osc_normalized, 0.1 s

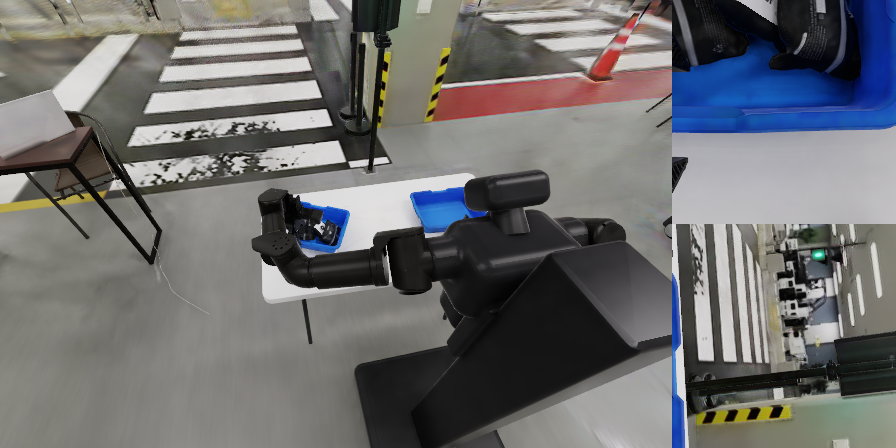R 385 -251 197, 100 9 -1, 9 -99 -11, 104. L 451 462 102, 10 -14 -99, -89 42 -15, 53. Camera -338 451 1059, 65 -12 -75, -18 -98 0

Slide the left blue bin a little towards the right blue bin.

[0.000, 0.000, 0.000, 0.000, 0.000, 0.000, -1.00, -0.002, -0.010, -0.055, 0.001, 0.005, -0.003, 0.00]
